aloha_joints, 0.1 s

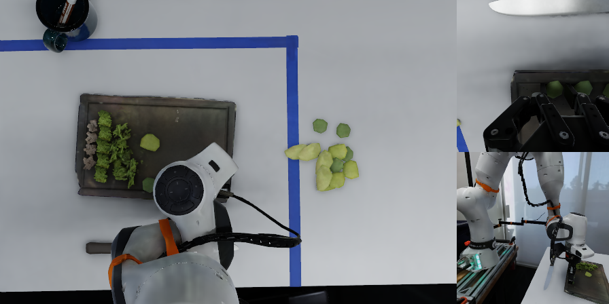R joints 7 29 -3 -141 0 171 16, 458 30 31, 0 -1 -100, 20 98 -1, 35. Camera 450 -32 1117, 7 -1 -100, -15 -99 0
[0.125, 0.515, -0.055, -2.464, 0.005, 2.988, 0.273, 0.38]

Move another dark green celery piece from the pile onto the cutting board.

[0.098, 0.450, -0.062, -2.475, 0.001, 2.934, 0.241, 0.40]
